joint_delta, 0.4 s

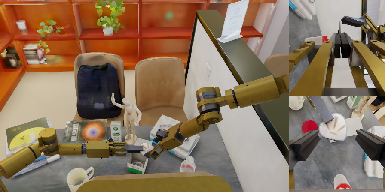R joints -135 -85 137 -100 111 30 36, 468 -52 220, 34 44 -83, 86 -51 8, 71. L joints 41 70 -36 -50 -141 53 18, 471 -2 208, 1 -100 -7, -14 -7 99, 2. Camera -111 15 1014, 76 -4 -65, -5 -100 1

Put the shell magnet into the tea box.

R501501501501504503497501 L504496496500497504501498
